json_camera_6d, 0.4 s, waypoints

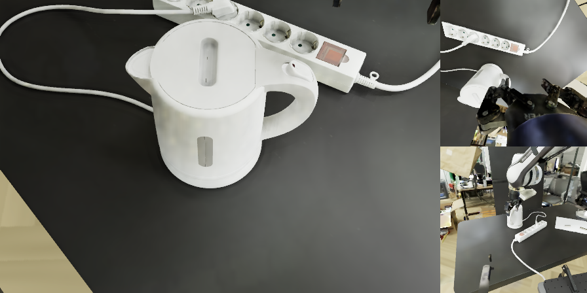R 163 -136 448, -2 57 82, 97 22 -12, 89. Camera 539, 0 -44 -90
{"arm": {"position": [0.163, -0.136, 0.448], "rotation": [0.248, -0.791, 0.559, 0.968, 0.216, -0.124], "gripper": 0.089}}

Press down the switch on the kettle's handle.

{"arm": {"position": [0.123, -0.089, 0.421], "rotation": [0.101, -0.824, 0.558, 0.995, 0.092, -0.045], "gripper": 0.089}}
